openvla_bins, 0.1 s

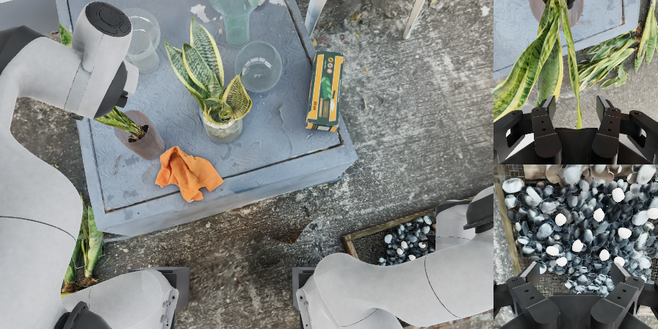R 643 319 1173, -8 29 95, 28 93 -26, 85. L -392 -146 787, -54 25 80, -6 94 -34, 50. Camera 1406, -2 -26 -96

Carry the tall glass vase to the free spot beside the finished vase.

128 128 128 128 128 128 255 127 129 130 129 128 128 151
